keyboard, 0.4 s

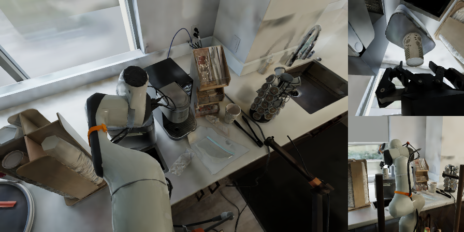R -227 622 496, -36 85 39, -74 0 -68, 87. Camera 958, 0 82 57, 100 0 0

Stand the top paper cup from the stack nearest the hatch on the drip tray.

> a2 f9 w3 i8 j8
